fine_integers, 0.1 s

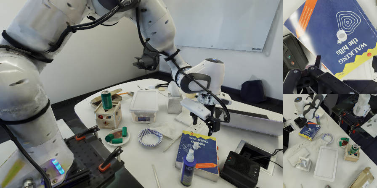R 576 -288 161, 2 -1 -100, 32 95 0, 88. Camera -3 -463 626, 63 64 -44, 71 -71 -3
57608,-28760,16069,5071,30766,-97,8752

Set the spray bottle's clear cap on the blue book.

56179,-27991,16611,5122,31018,21,8718
